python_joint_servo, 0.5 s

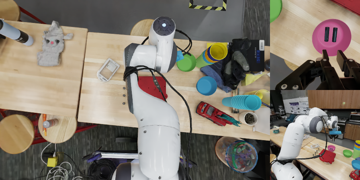R joints -11 26 5 -91 -4 120 -28, 686 -88 175, 3 -2 -100, -39 92 -3, 24. Camera 449 -3 963, 6 3 -100, -1 -100 -3
arm.servo_j([-0.187, 0.461, 0.079, -1.585, -0.064, 2.088, -0.497])
arm.gripper.move(0.024)

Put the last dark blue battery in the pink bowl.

arm.servo_j([-0.197, 0.415, 0.088, -1.617, -0.042, 2.048, -0.507])
